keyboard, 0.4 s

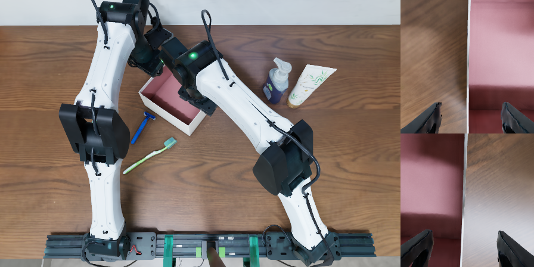R 14 662 319, 12 98 16, 83 -1 -56, 49. L -139 660 432, 12 98 15, 82 -1 -57, 49. Camera 788, 0 95 32, 100 0 0

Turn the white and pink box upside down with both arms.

R> r1 x1 L> x2
